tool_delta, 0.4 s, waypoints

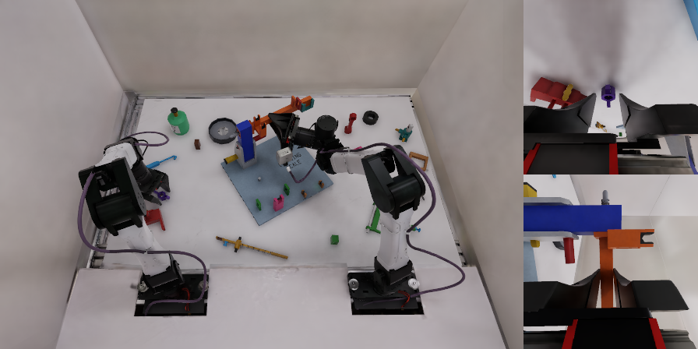R 21 754 634, -96 0 29, 0 -100 0, 24. L -349 930 459, 1 100 0, 38 -1 92, 50. Camera 950, -1 87 50, 100 1 0

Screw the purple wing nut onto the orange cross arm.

R509501506500504500476 L500500500500500500450
